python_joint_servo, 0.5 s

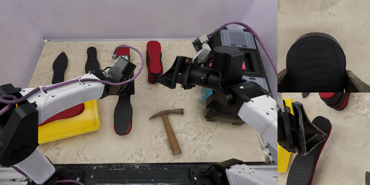R joints 15 70 52 -10 -31 24, 316 -117 229, 59 69 -42, 41 -70 -58, 90. L joints -40 105 72 -24 -19 -35, 358 54 79, 59 -8 -80, -1 -100 9, 51. Camera 0 -7 694, 49 -1 -87, -1 -100 0
right.servo_j([0.263, 1.217, 0.901, -0.182, -0.543, 0.413])
right.gripper.move(0.090)
left.servo_j([-0.696, 1.838, 1.263, -0.426, -0.336, -0.617])
left.gripper.move(0.051)

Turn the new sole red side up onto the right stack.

right.servo_j([0.266, 1.209, 0.793, -0.019, -0.538, 0.625])
left.servo_j([-0.584, 1.698, 1.075, -0.173, 0.005, -0.834])
left.gripper.move(0.012)
